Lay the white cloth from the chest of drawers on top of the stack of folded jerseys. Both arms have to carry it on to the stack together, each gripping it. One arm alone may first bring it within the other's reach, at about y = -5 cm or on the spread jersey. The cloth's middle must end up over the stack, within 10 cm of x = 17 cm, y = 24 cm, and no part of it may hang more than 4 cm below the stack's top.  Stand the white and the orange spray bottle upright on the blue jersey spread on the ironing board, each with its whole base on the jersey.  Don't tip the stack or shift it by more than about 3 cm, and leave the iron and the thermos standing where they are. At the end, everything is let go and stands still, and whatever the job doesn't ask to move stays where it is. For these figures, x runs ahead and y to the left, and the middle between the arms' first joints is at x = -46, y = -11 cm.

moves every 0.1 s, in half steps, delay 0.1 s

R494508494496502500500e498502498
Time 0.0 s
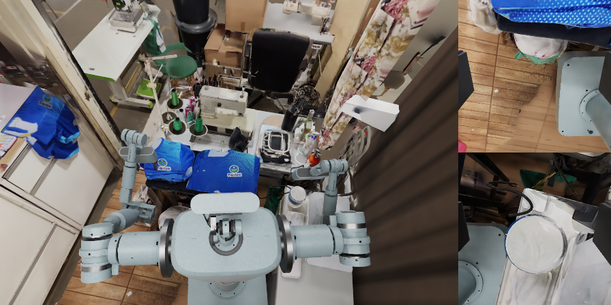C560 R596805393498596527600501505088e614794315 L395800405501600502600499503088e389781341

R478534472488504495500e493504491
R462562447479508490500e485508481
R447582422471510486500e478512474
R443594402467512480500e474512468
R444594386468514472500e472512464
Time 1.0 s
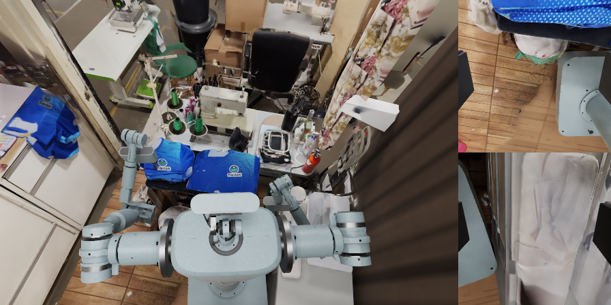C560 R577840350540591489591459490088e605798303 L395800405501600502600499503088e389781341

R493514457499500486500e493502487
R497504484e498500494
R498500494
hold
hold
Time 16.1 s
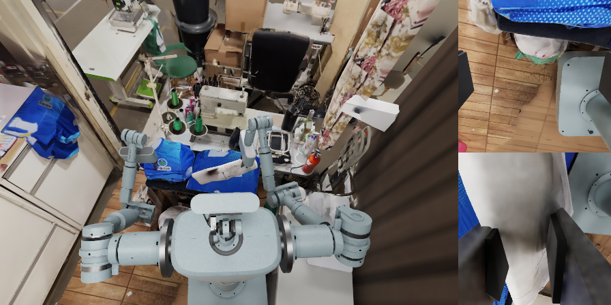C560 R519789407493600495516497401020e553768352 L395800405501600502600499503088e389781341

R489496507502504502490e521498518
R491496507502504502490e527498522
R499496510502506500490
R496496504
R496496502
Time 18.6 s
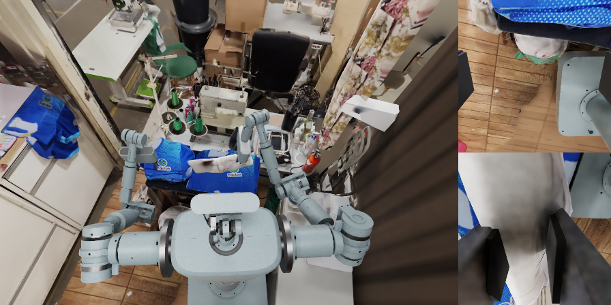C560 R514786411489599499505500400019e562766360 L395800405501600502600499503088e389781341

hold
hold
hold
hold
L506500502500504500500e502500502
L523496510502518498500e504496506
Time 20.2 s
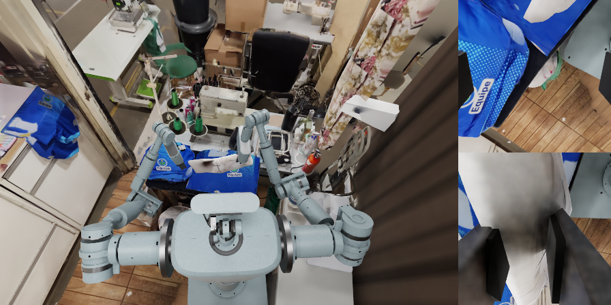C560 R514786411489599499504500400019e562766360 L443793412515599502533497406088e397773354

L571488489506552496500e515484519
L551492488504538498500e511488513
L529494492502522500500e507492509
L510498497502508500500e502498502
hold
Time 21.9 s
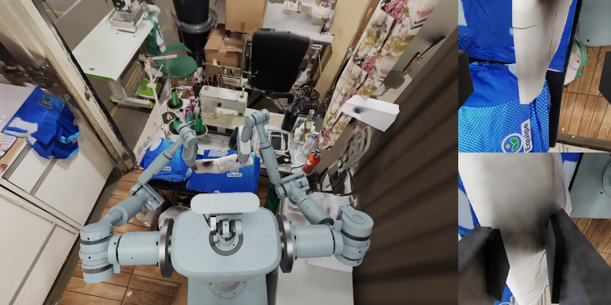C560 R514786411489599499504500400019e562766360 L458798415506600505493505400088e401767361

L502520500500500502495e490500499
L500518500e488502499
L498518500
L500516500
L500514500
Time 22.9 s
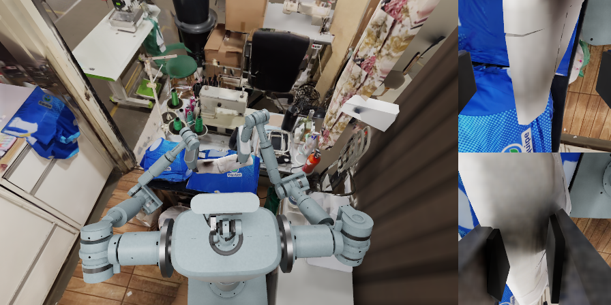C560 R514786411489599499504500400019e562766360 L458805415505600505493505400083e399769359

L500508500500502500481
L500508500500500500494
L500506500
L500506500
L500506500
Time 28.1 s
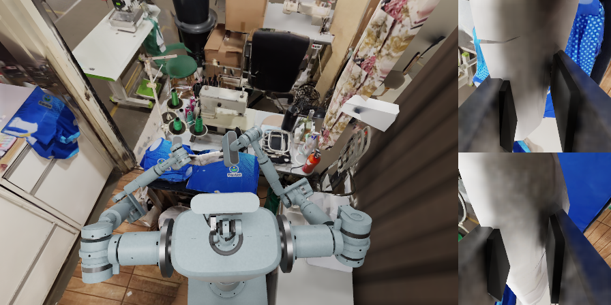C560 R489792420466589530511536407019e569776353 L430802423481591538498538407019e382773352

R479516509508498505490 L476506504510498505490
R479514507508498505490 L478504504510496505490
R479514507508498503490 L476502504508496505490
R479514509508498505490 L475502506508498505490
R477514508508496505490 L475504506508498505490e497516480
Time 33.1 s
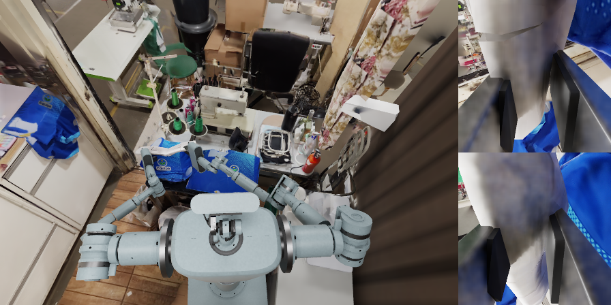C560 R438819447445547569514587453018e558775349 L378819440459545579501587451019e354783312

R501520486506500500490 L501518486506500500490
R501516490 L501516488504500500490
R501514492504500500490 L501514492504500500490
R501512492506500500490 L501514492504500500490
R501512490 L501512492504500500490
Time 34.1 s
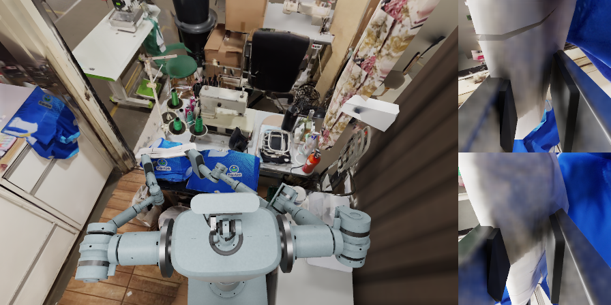C560 R439825443445542572514590459019e557779342 L377824437457539582500590457019e355784306

R500504496 L502506496
R500506494504500500490 L502506496502500500490
R498506494 L502506496
R498506494 L500506496502500500490
R500504498 L502504496
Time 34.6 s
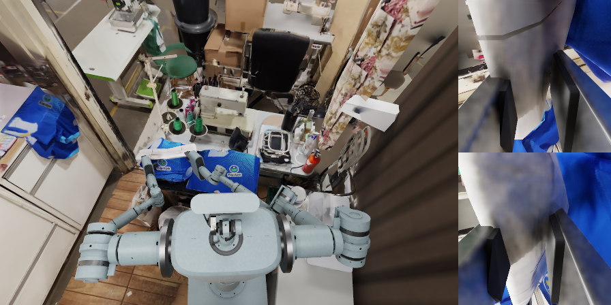C560 R439826442445540573514591461019e557780340 L377826436457538582500591458019e355785305

R500504498502500500490 L502504496
R498504496 L502504498502502500490
R498504494 L502504498
R500504496502500500490 L500506496502500500490
R500504496 L502504496
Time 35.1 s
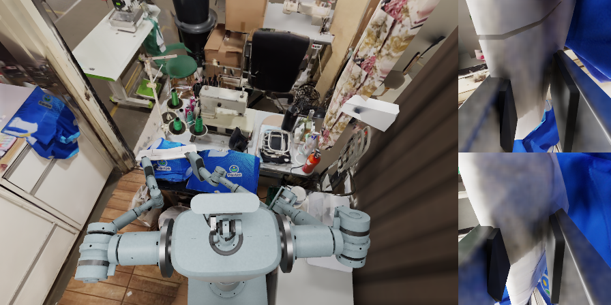C560 R439827441445539574514591462019e557781339 L377827435457536583500592460019e355785304

R498504496 L502504496
R498504498502500500490 L500504498502500500490
R498504498 L502504498
R500504496 L502504498
hold
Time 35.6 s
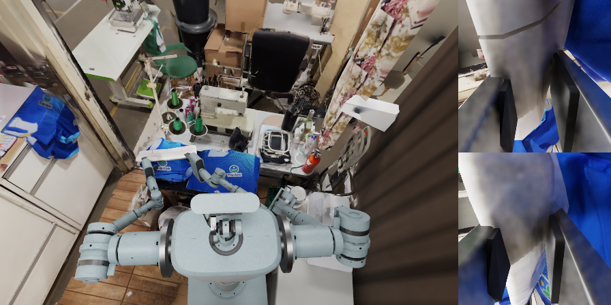C560 R439828441445538574514592463019e556781337 L377828434457535583499592461019e355785303

hold
hold
hold
hold
hold
R500498500502500500516 L500500500502500498515
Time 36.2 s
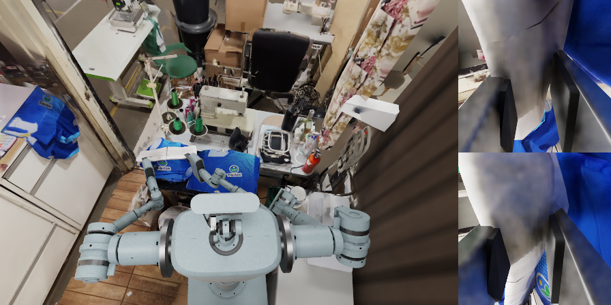C560 R439828440445538574514592463022e556782337 L378828434458535584500592461021e355785303

R500500500502500500516 L500500500502500498515
R498500500500500500509 L500500500500500500508
hold
hold
hold
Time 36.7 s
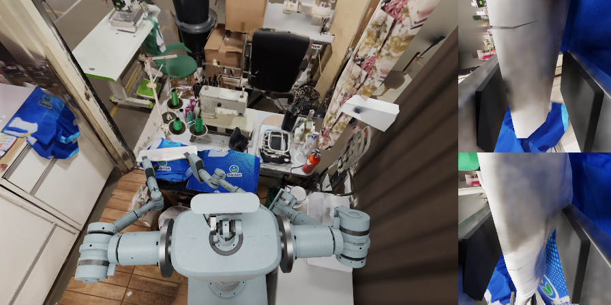C560 R438828440445538574513592463034e556782337 L378828434458535584500592461033e355785303

R502492496500500500516 L502492494500500500517
R503484490500500500516 L505484490500500500517
R503486482500500500519 L507486484500500500518
R508492476500500500514 L508490476500500500513
R508492474 L510492475
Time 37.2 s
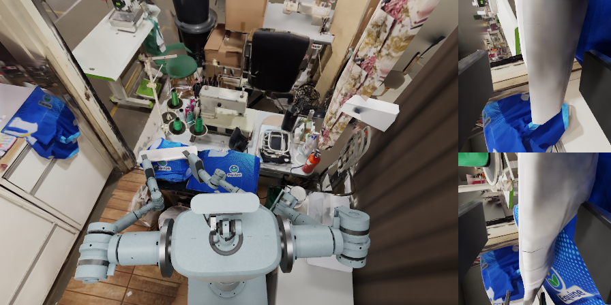C560 R439824437445537574513592463065e558783335 L379825431458535584501592462064e355785301

R505494480 L507494480
R505496480500500500508 L507496480500500500508
R508496476500500500508 L508496474500500500508
R508494472 L508496472
R508494472 L508494472
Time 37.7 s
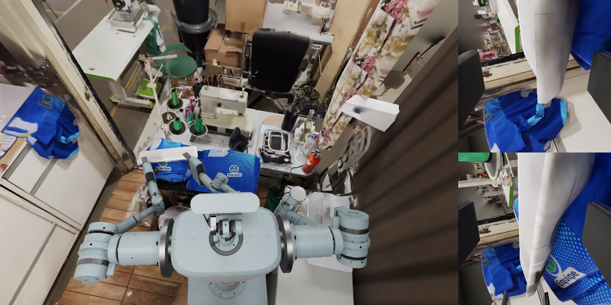C560 R440822431444537574513592463072e562787331 L381824425458535584501592462072e354786297

R505498482 L507496482
R503492486500500500506 L507490486500500500506
R505484482500500500506 L505482482500500500506
R505478480 L505482480
R505480480 L505482480
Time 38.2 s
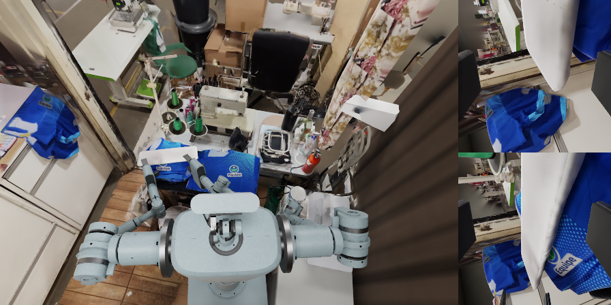C560 R442819426445537574513592463078e564789329 L383820420458535584501592462077e354785294

R503478486500500500511 L505478486500500500510
R503474492500500500511 L505474492500500500510
R500472496 L502472496
R500472496 L502472496
R500472496 L502472496
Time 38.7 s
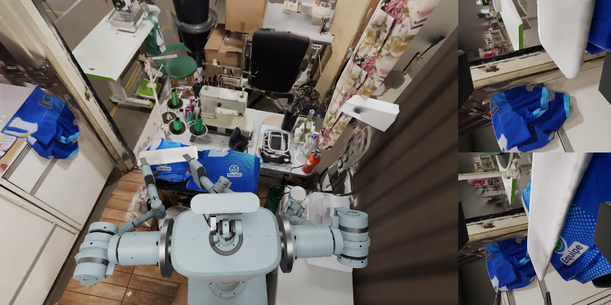C560 R442813423444538574513592463088e566790328 L384813418458535584500592462087e353785293

R500476496 L502478496
R500488498 L502490498
hold
Le494496506
Le492496505
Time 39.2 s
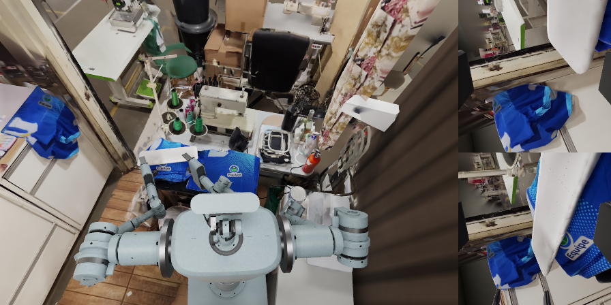C560 R442810422444538574513592463088e566790328 L384811417458535584500592461087e352785293

hold
hold
hold
R504500502e502500500
R512500507502500498500e504504494
R525500512504502496500e509508487
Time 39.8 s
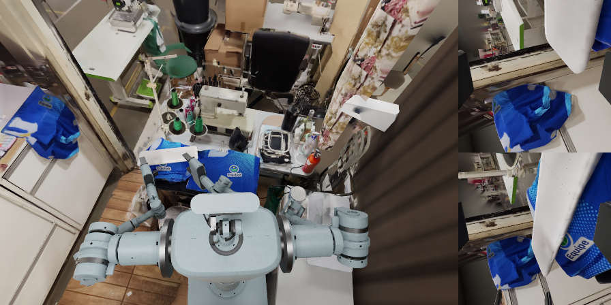C560 R444810424445537575514592464088e567790326 L384811417458535584500592461087e352784294

R541502517504502494500e512510479
R556506524505504490500e516514469
R572508529507506488500e517516463
R588510532509506487500e523518456
R610516538509508483500e525518452
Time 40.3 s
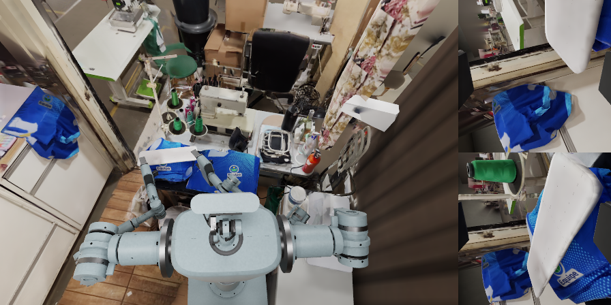C560 R460811430451537579522593470088e571793319 L384811417458535584500592461087e352784294

R626520539509510481500e528518446
R644526538510512477500e530516442
R664532538510514471500e532514438
R678534531510514467500e535512436
R693536524509514463500e537510432
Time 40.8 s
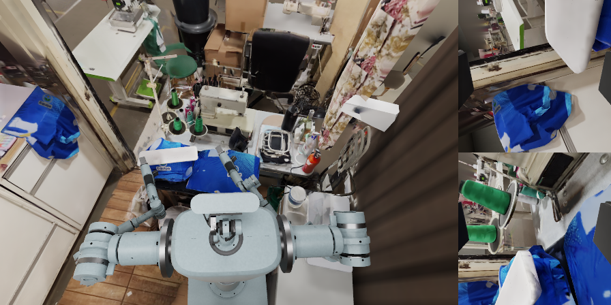C560 R500817441469539587542587476088e579797304 L384811417458535584500592461087e352784294

R705536515507514458500e537506432
R714534503507514454500e539504431
R719532491505512452500e539500431
R720526481502512450500e539498433
R716518473502512450500e539494437
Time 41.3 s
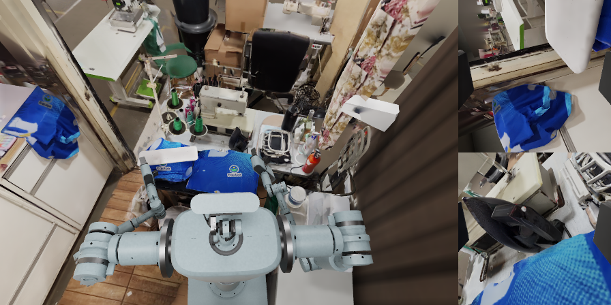C560 R556825441497541591574563474088e589798287 L384811417458535584500592461087e352784294

R707510465500510450500e538492439
R698504456498510450500e536490442
R680494455495510452500e534488448
R662490453495508456500e531488454
R639484456495506460500e527488458
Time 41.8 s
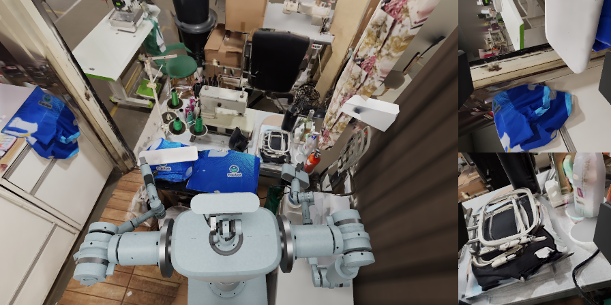C560 R610824430525537589592519466088e598796272 L384811417458535584500592461087e352784294

R617484460494504466500e522488466
R590482468496502474500e518490473
R566488475495504480500e515492481
R537492485497502488500e509496489
R512496495e502498496
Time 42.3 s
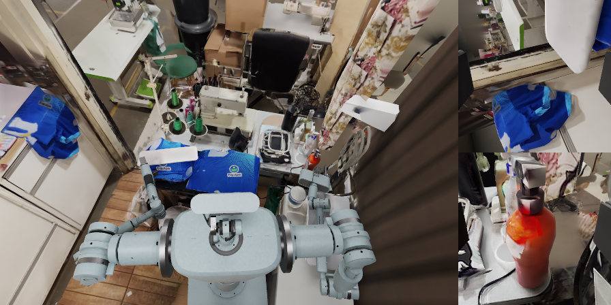C560 R627821423534535588593500464088e602794267 L384811417458535584500592461087e352784294

hold
hold
hold
hold
R503504512500500500491
R504508522500500500492
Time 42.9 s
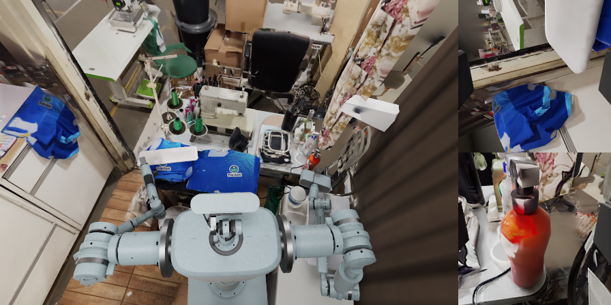C560 R628821423534535587593500464084e602794267 L384811417458535584500592461087e352784294

R504508526
R504508526
R506506528
R506506528500500500490
R506508526500500500490
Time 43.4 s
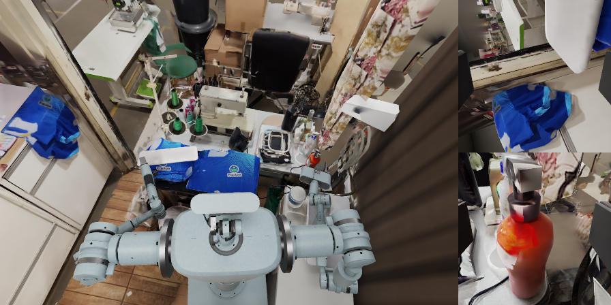C560 R630824430534535587593500463076e603795273 L384811417458535584500592461087e352784294

R506508526
R506508526
R506508525
R506506523
R505506520
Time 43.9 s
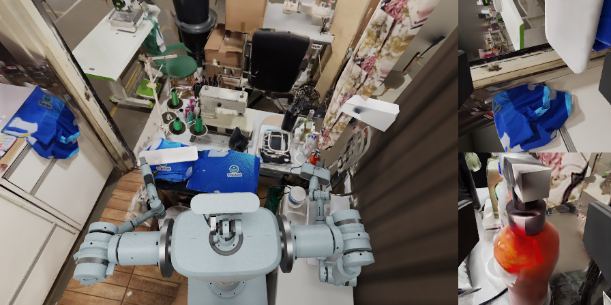C560 R632826437534535587593500463073e604797280 L384811417458535584500592461087e352784294

R505506518
R505506516
R503502512
R503502510
R503504510
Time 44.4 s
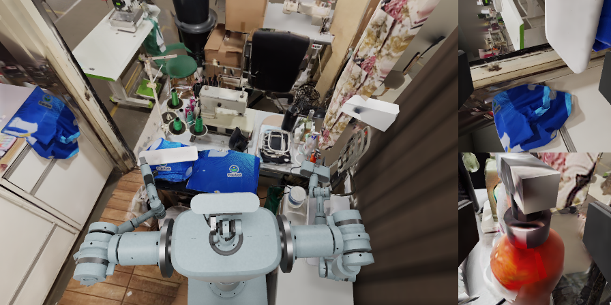C560 R633827440534535587593500464073e605797284 L384811417458535584500592461087e352784294

R503504510
R503504510
R503504510
R503502508
R504502506
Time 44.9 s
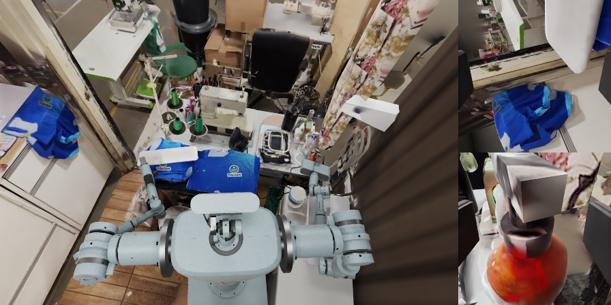C560 R633828443534535587593500464073e605797286 L384811417458535584500592461087e352784294

R504504506
R502504506
R502502506
R502502506
R502502504
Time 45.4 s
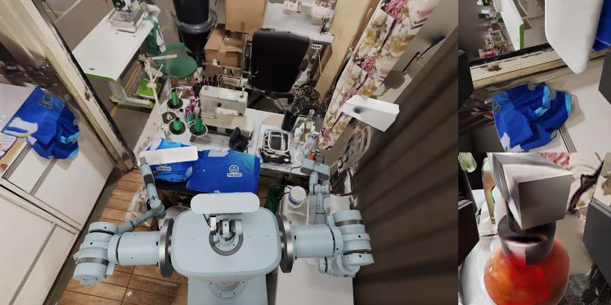C560 R634829445534535587593500464073e605797288 L384811417458535584500592461087e352784294

R502502504
R502502504
R502500504
R502502504
R502502504
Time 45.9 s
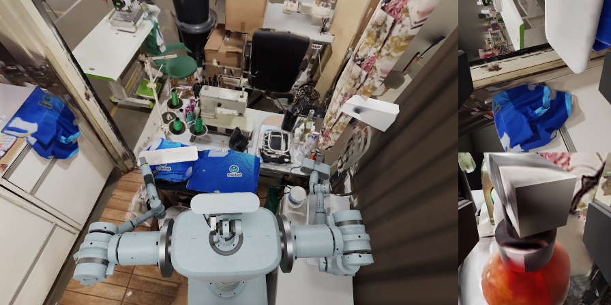C560 R634829445534535587593500464073e606797289 L384811417458535584500592461087e352784294

R502502504
R502500504
R502502504
R502502504
R500500502500500500460
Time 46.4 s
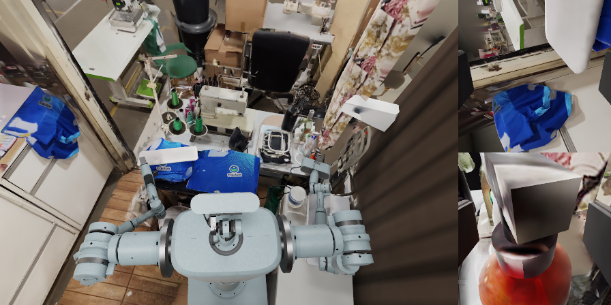C560 R635830446534535587593500464073e606798290 L384811417458535584500592461087e352784294

R500500500500500500460
R500500500500500500460
R500500500500500500462
R500500500500500500465
R500500500500500502466
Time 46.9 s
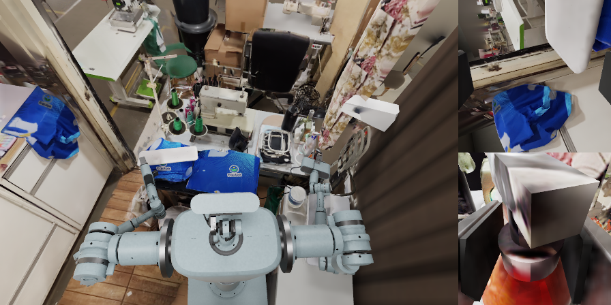C560 R635829447534534588593499464035e606798290 L384811417458535584500592461087e352784294

R500500500502500502466
hold
hold
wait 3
R500488500
R500476500
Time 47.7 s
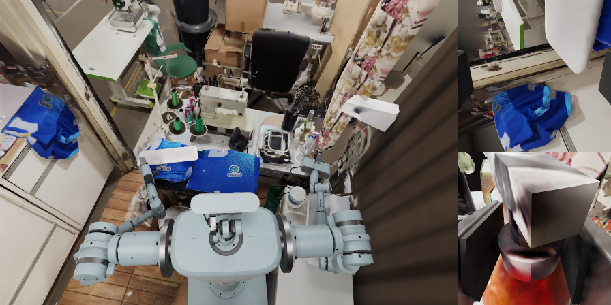C560 R635829447534535587593500464035e607797290 L384811417458535584500592461087e352784294

R500472500
R500470502
R500478502
R500478500
R500474500
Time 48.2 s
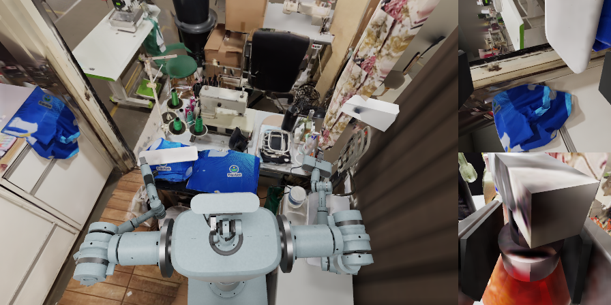C560 R635823446534535587593501463035e609797290 L384811417458535584500592461087e352784294

R500470500
R500470500
R500468502
R500468502
R500480500
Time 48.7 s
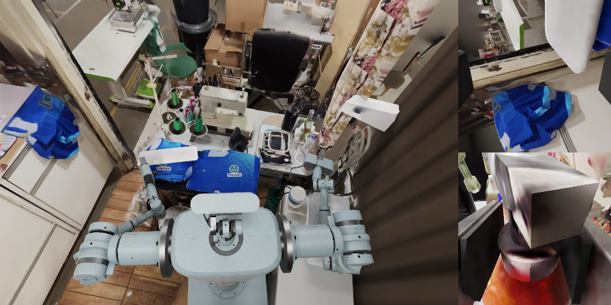C560 R635816446534535587593501463035e611797290 L384811417458535584500592461087e352784294

R500480500
R500474502
R500470502
R500470500
R500470500
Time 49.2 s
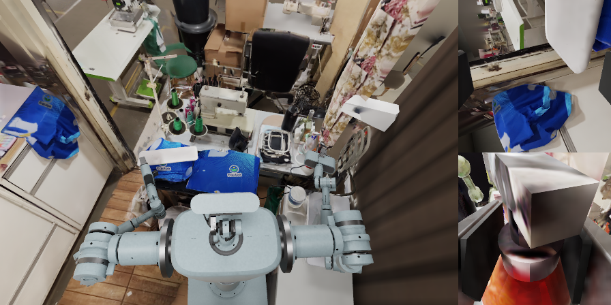C560 R635810446534535587593501463035e613797291 L384811417458535584500592461087e352784294

R500470502
R500470502
R500474500
R500474500
R500472500
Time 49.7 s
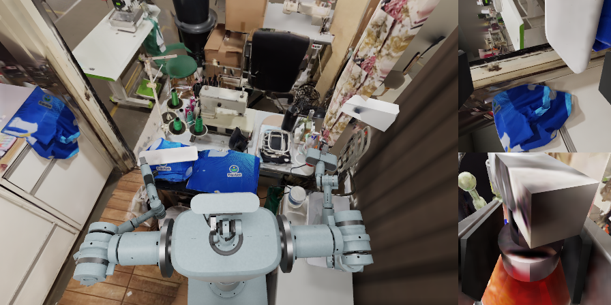C560 R635803446534535587593500464035e615796293 L384811417458535584500592461087e352784294

R500470502
R500470502
R502474500
R502486500
R500496500
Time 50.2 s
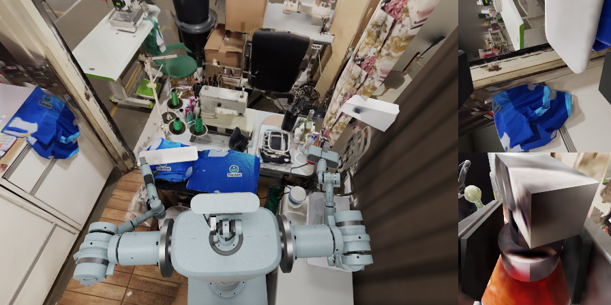C560 R634797446534535587593501464035e616796294 L384811417458535584500592461087e352784294

hold
hold
R488500503e498500504
R453502513500494502490e493502512
R404506523500486504490e489504519
R362506528500480506490e482504527
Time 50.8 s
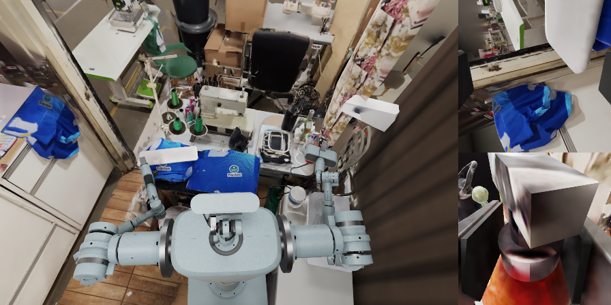C560 R625797449530535589595501468035e615796297 L384811417458535584500592461087e352784294

R323506530499476508490e478504534
R294504524501472508490e477504540
R273500512502468506490e475502544
R262498497500466504490e474502550
R257494483502464504490e474498554
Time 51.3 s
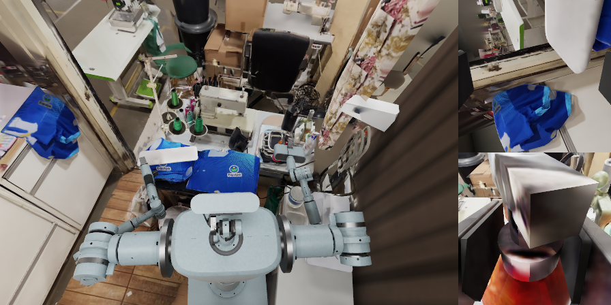C560 R570799453503537593600507494035e609797307 L384811417458535584500592461087e352784294

R262494467502464500490e476496554
R277498450502464498490e476494554
R296498439504466496490e478492553
R322504435504468494490e480490551
R346506433505472492490e483490549
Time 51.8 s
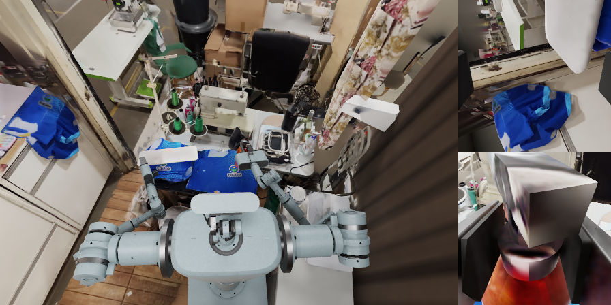C560 R513800439474535590596505526035e604796320 L384811417458535584500592461087e352784294

R376508437505476492490e485490543
R405508447504480494490e489490535
R435510459502486494490e492492526
R464504477502492496490e493496516
R485500491e498498506
